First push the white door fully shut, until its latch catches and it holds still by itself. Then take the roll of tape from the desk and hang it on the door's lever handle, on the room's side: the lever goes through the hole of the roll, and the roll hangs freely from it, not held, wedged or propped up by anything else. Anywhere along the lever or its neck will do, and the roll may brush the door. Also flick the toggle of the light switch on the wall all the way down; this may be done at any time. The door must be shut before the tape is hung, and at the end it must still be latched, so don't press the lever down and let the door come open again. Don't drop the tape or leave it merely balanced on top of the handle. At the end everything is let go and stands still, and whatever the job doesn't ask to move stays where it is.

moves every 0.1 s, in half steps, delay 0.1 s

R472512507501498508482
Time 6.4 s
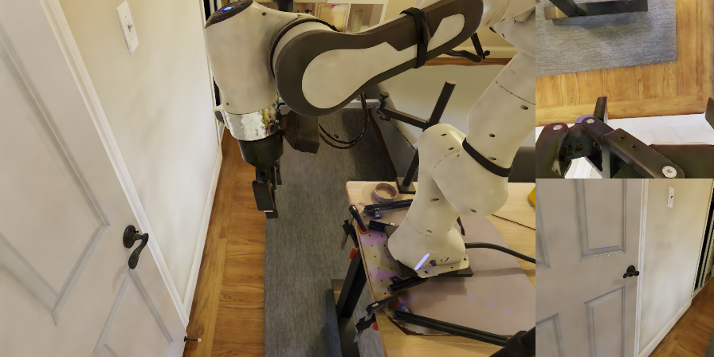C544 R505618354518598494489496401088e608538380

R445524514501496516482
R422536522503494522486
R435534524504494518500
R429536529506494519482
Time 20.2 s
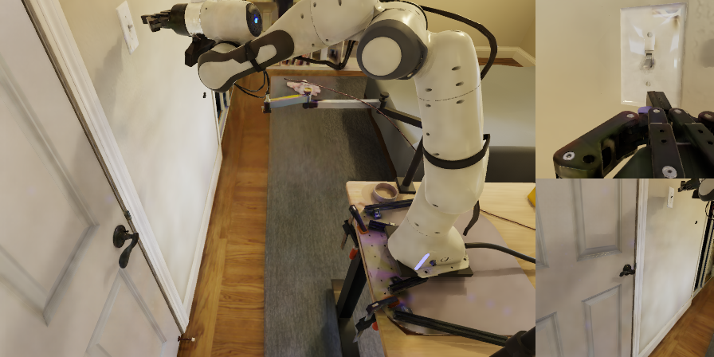C544 R413572484411511545455500411002e562557410

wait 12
R482500511502500504498
R463498523502500507498
R459496525504500508498
R450496530504500511498
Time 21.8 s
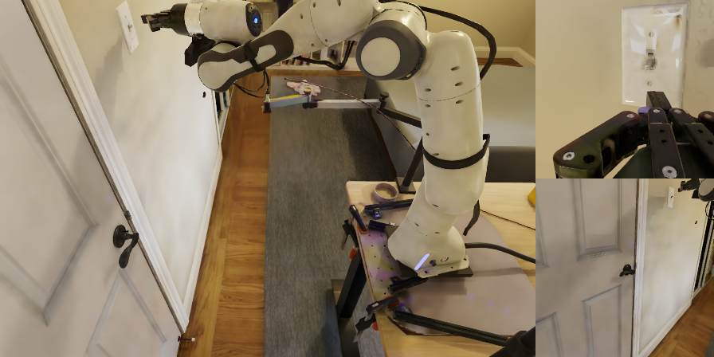C544 R412572485411511545455500411002e562558410

R446496532504498511498
R446494532506498512498
R449492529506498512498
R455490524506498509498
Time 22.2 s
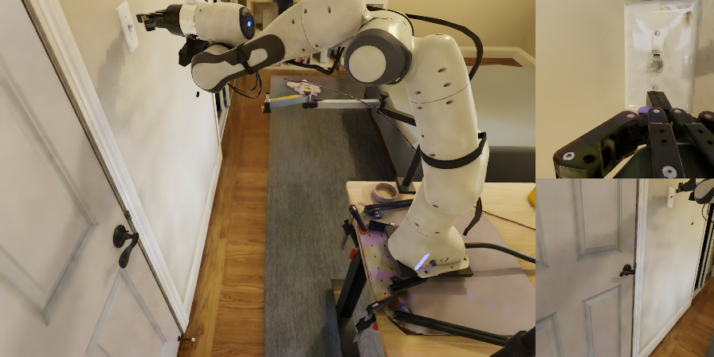C544 R408572488411508545455499411002e557563413

R460494518507498508498
R462496511505498506498
R463500510505498504498
R462504507505498504498
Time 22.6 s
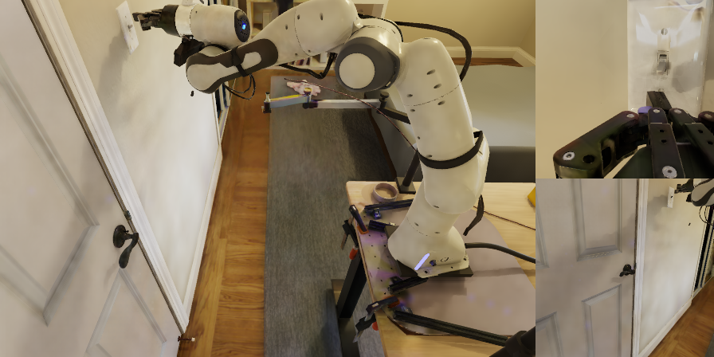C544 R405572491411505545455499411002e554567415

R465504504
R469504502
R474502501
R477500501
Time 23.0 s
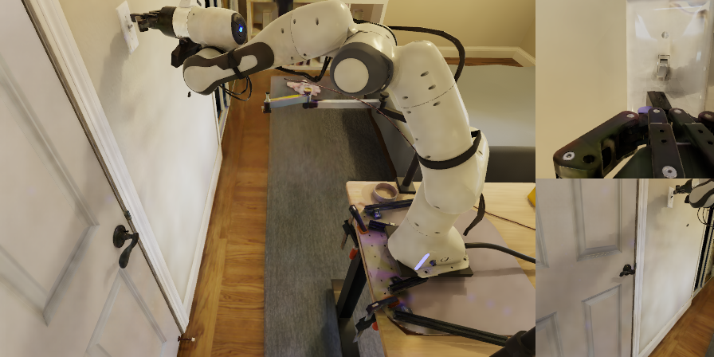C544 R403573491411504545455499411002e552570416

R480498500
R480498500
R483498500
R487498500
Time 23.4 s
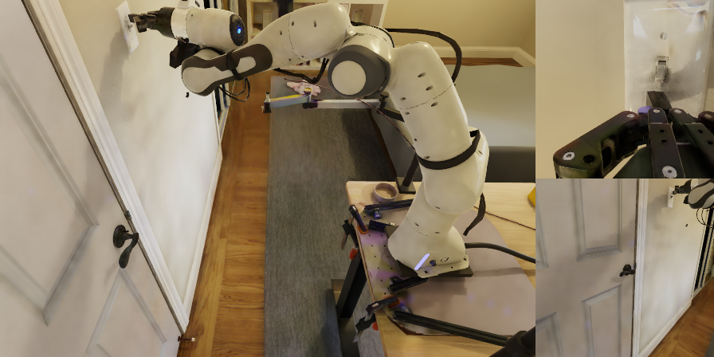C544 R401573491411503545455499410002e551572416

R493496502
R498496503
hold
hold
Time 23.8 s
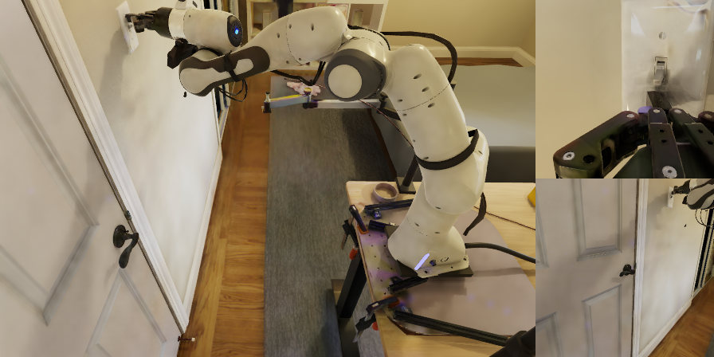C544 R400573491410503544456500410002e550573417

hold
R503502500
R503502500
R503502500
R503502500
R503502500
R503502500
R503502500
R503502500
R503502500
R503502500
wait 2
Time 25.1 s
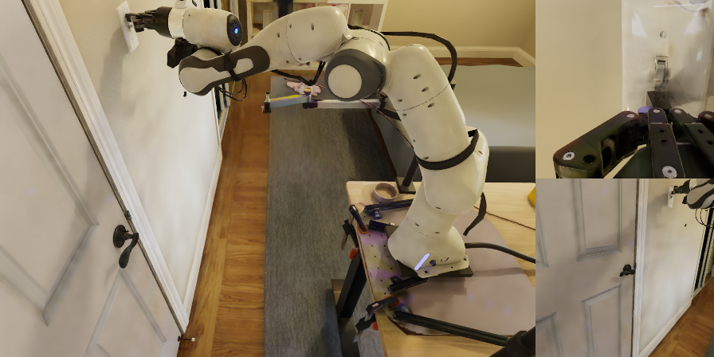C544 R400573492410503544456500410002e550573417

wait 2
R503504500
R503512500
R503516500
R503518500
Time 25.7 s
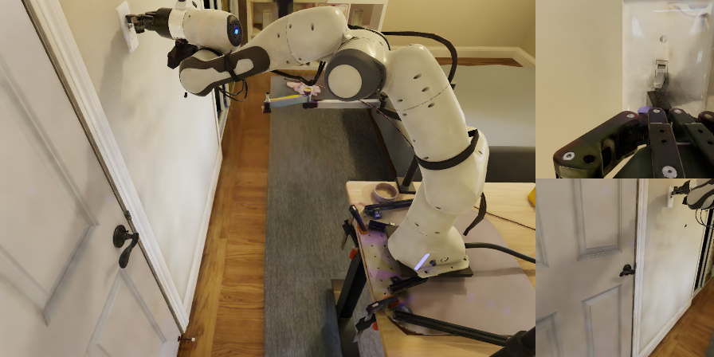C544 R400574492410504544456500410002e550573417

R503518500
R501520498
R503526500
R503532500
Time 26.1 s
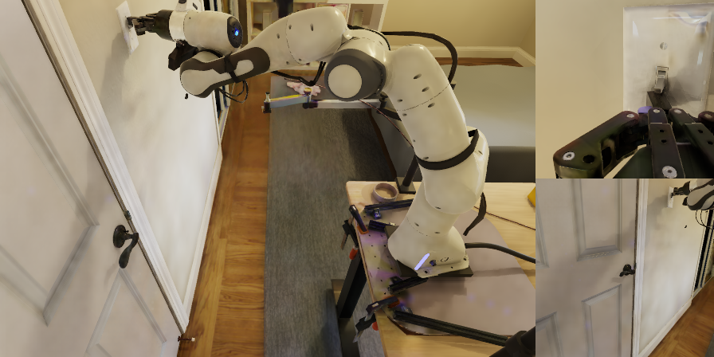C544 R400575492410504544456500410002e550573417

R501534498
R501534498
R500524497
R498518499
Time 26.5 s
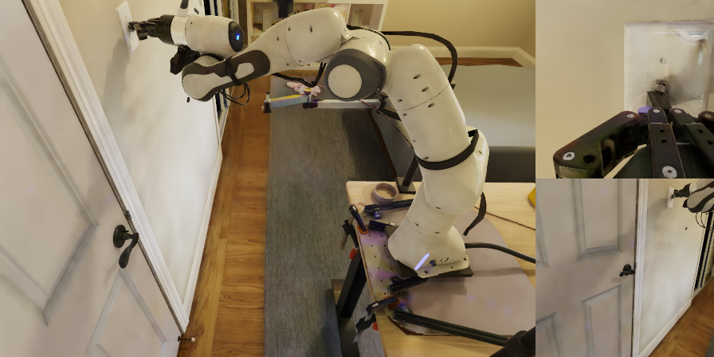C544 R400578492411505544456500410002e550573417

R497518498
R497518498
R517514487
R534512481
R534510481
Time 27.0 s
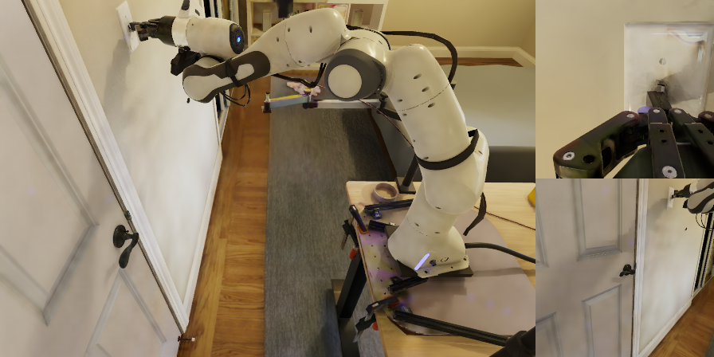C544 R401579491410504544456500410002e550573417

R551478471
R566440464
R558438468
R545452476
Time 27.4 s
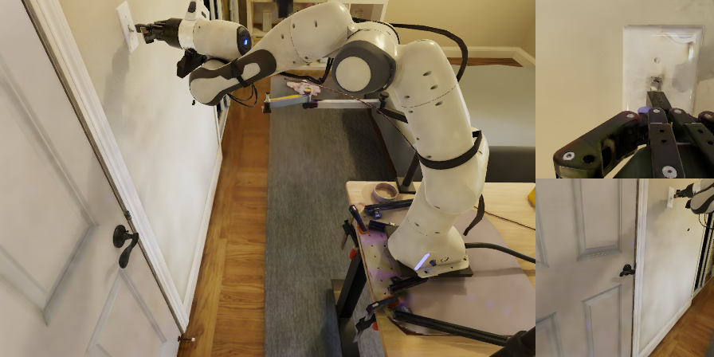C544 R406577488410503544456501410002e554568415

R531476485
R518494493
R510500497
R506498499
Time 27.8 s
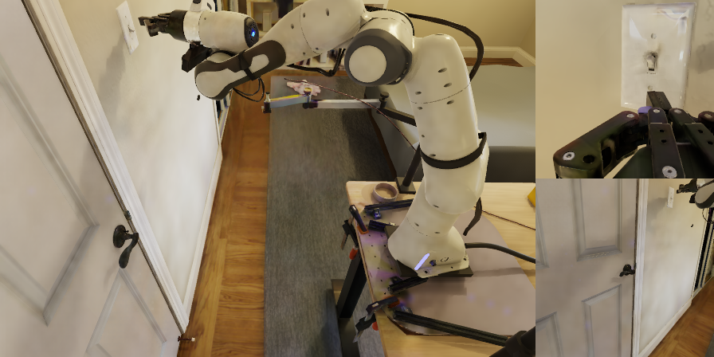C544 R410574486410504544456502410002e558562412

R504492501
R503488500
R503490500
R500494500
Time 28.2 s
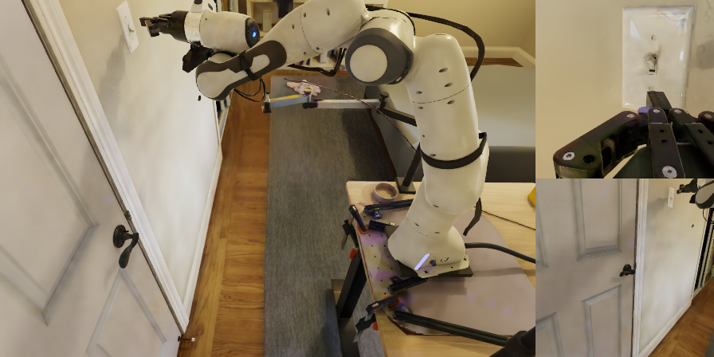C544 R411573486410504544456501410002e558562412

hold
hold
hold
hold
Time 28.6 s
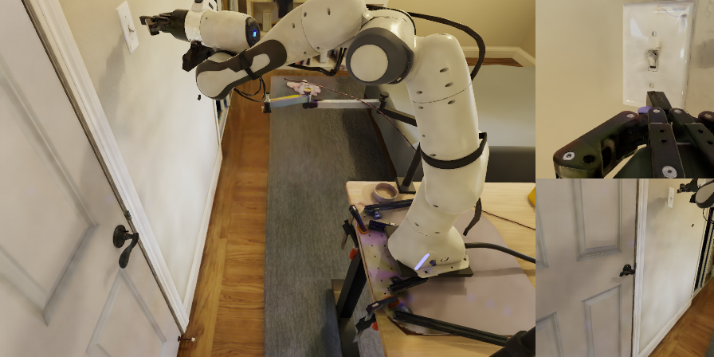C544 R411573486410503544456500410002e559561412

R509526484496504495498
R518550469491506488498
R528570451489506482498
R527556453493504482498
R534558453493504480498
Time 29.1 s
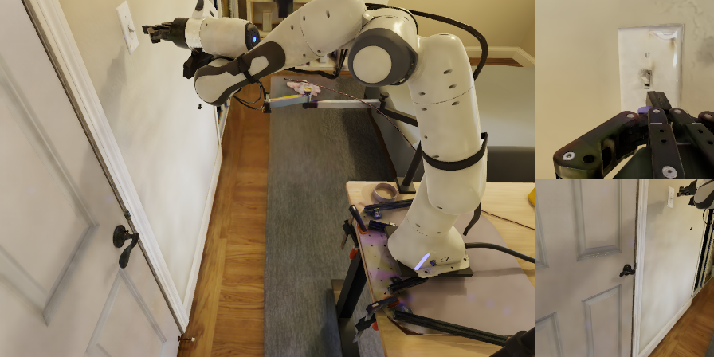C544 R412580483412509546453497412002e559560408

R541562458489506477498
R544576453487508473498
R535562459491504476498
R534564453489504474498
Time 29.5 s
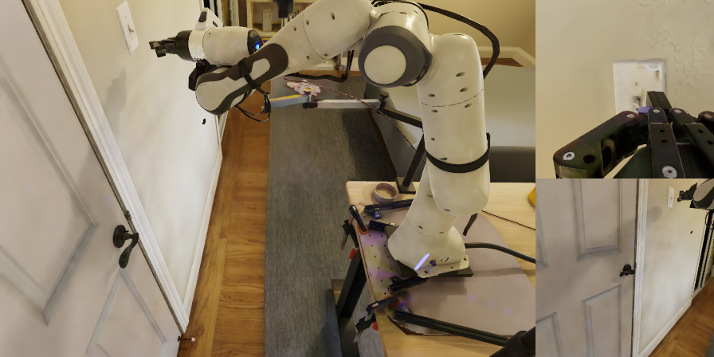C544 R417588477415517549450495414002e561556401

R537568453487504473498
R541578451486504472498
R530562455489500477498
R530562453489500477498
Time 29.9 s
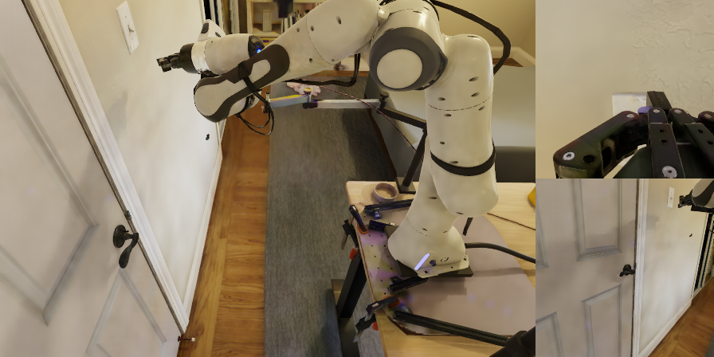C544 R422598471418528550446494416002e562553394

R533568455489502474498
R537574450486502472498
R526556452489500477498
R524556448488498479498
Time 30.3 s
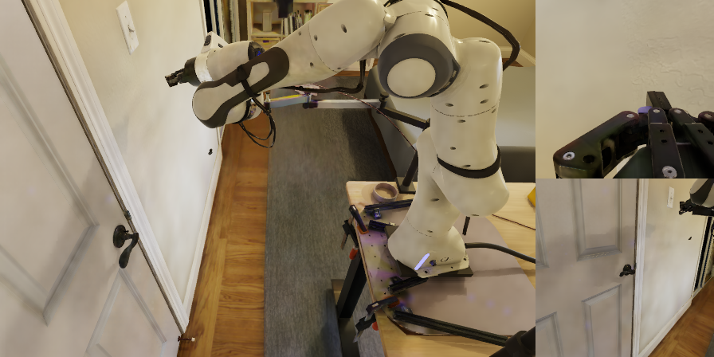C544 R427609465424539551442494418002e563552386

R527562450488500476498
R531572451486502475498
R520556460493500480498
R516556457493500480498
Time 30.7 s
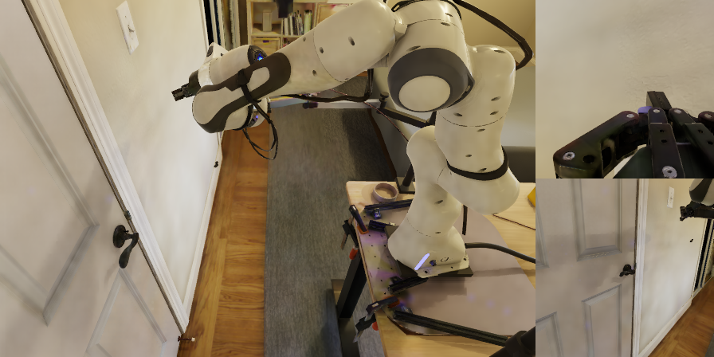C544 R433618458429551549440493420002e565551377

R518564459490502480498
R523572455488506479498
R516554462492506484498
R519556461492506484498
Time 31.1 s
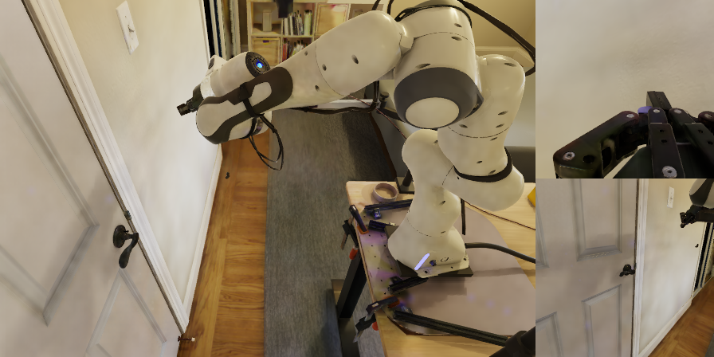C544 R437628452435560547438494421002e565552369

R523558462490508483498
R531568461488510479498
R523550469490508483498
R528550469492510484498
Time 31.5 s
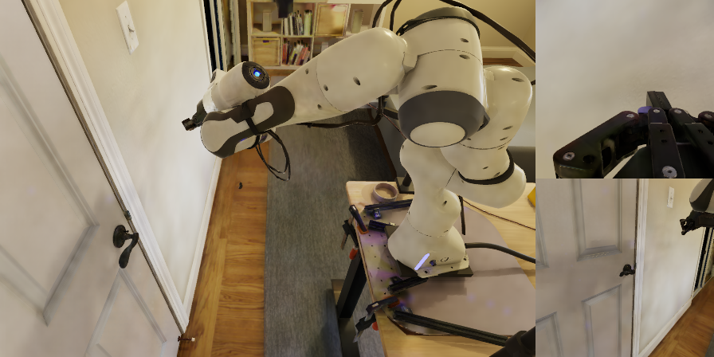C544 R442637446442568545435494425002e565554361

R534552471490512483498
R544562468489514482498
R533546472491512486498
R539546474492514487498
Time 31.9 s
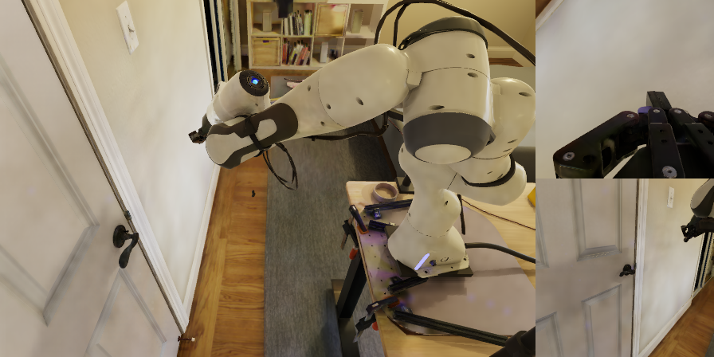C544 R449647442450575543430494429002e566556355

R545548476491516486498
R553554475489518484498
R543540479492514487498
R547540483494516488514
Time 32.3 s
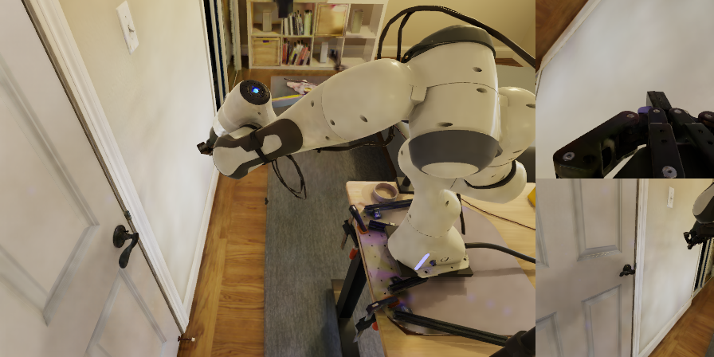C544 R456655438458580542424494436002e567558350

R555540483491520488505
R565546483490524487500
R550534487493518490494
R553532489494520491500
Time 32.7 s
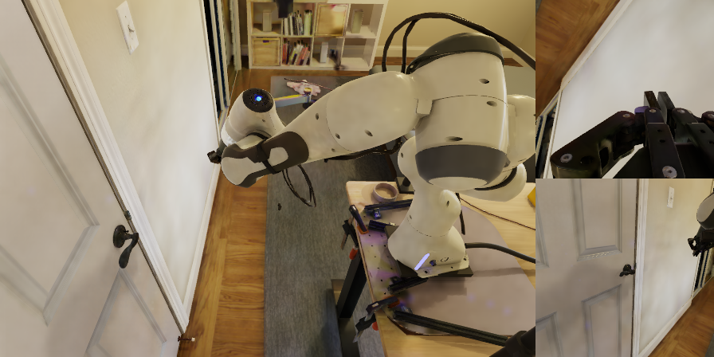C544 R466663436467585542417495444007e568560345

R560532492493524492500
R570538492492528491500
R555528493493522492500
R558526496495522494506
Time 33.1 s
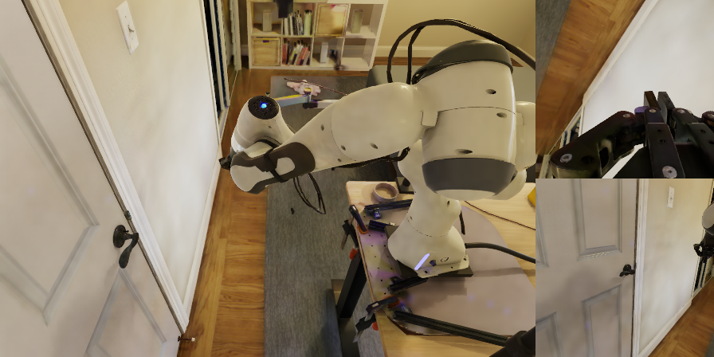C544 R476669435475588541411496455007e570561342

R563524499494526495506
R576528501494530495500
R557518500495524496500
R560516502495524496500
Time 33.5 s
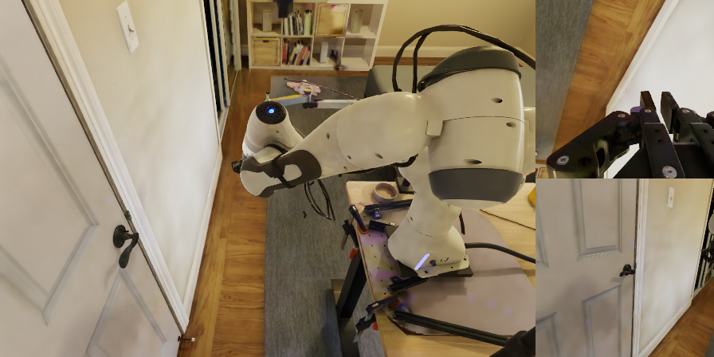C544 R487674435482590541406497467013e571562339

R564516505495528496500
R577520507494532498500
R555512506497524498500
R558512506497524498508
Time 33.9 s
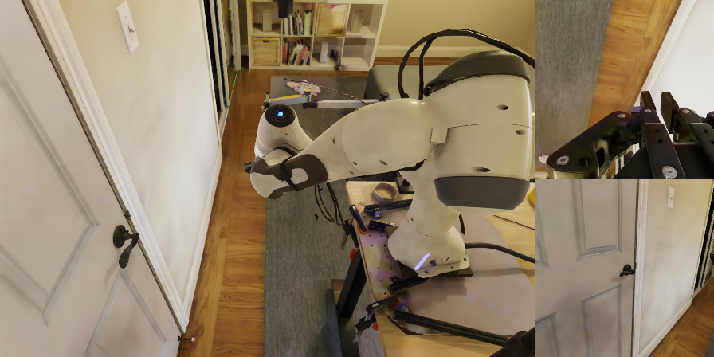C544 R498678437489591540402497481013e573563337

R562512506497528498508
R574514510496532499505
R554508508497524500500
R556510509497524500500
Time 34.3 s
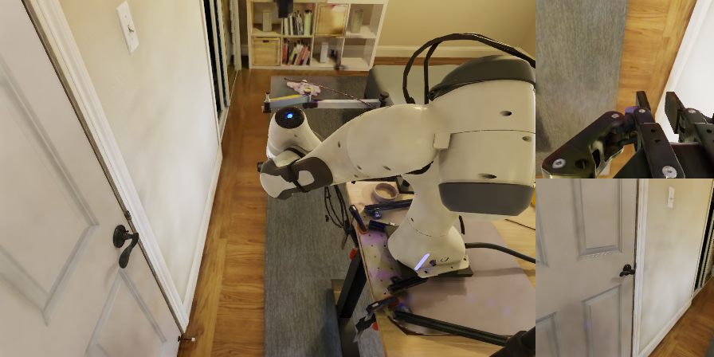C544 R509681438496592540400497495022e574563335

R560512507496528499500
R572516511496532499500
R551508508497524498500
R554508508496524499507
